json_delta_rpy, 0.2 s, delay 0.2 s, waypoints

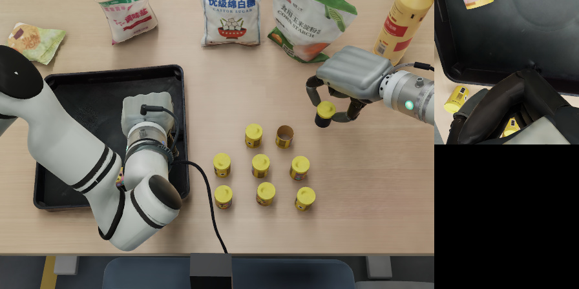R 395 -176 109, -27 33 -90, 68 73 6, 29, tips -19 95 120, -35 120 143, -32 75 86, -48 77 74, -62 75 62. L 354 92 73, -6 -31 -95, 98 14 -10, 44, tips 4 90 125, 20 129 145, 21 76 82, 37 80 72, 54 79 61. Camera 6 -17 867, 39 3 -92, 2 -100 -3

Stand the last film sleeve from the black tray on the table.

{"right": {"position": {"x": -2.5, "y": 16.8, "z": 0.5}, "rotation": {"roll": 0.1, "pitch": -0.2, "yaw": 5.7}, "grip": 0.20, "thumb": {"thumb_x": -0.1, "thumb_y": -0.2, "thumb_z": 0.2}, "little": {"little_x": 0.0, "little_y": 0.0, "little_z": -0.1}}, "left": {"position": {"x": -2.7, "y": 33.9, "z": 1.7}, "rotation": {"roll": 11.4, "pitch": 4.4, "yaw": 4.2}, "grip": 0.47, "thumb": {"thumb_x": -0.1, "thumb_y": 0.5, "thumb_z": -0.6}, "index": {"index_x": 0.0, "index_y": -0.8, "index_z": -0.1}, "ring": {"ring_x": 0.0, "ring_y": 0.0, "ring_z": 0.1}}}
